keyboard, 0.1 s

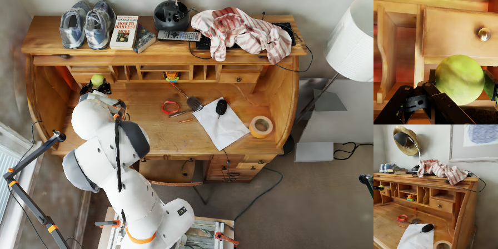R -432 959 722, -11 28 95, -99 4 -12, 63. Camera 1218, 0 89 45, 100 0 0

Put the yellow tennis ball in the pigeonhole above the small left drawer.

> a5 r1 w4 i1 x40
